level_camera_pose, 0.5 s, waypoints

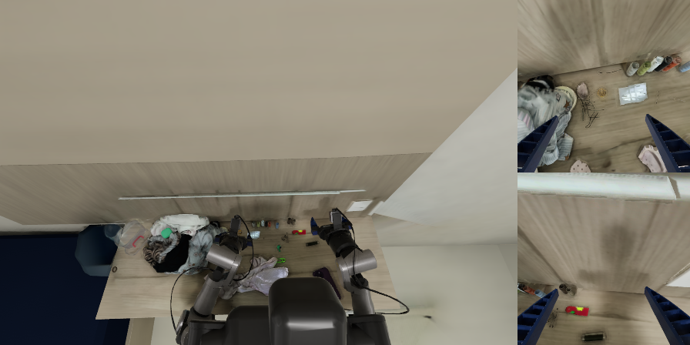R 268 1108 399, -13 59 80, 99 1 15, 102. L -124 1224 359, 7 83 55, 99 1 -13, 102. Camera 1360, -2 87 49, 100 2 0
R567777350487559580599501515102 L469806340507583555599501487102

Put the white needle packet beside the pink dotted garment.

L486827348505588547599500490102
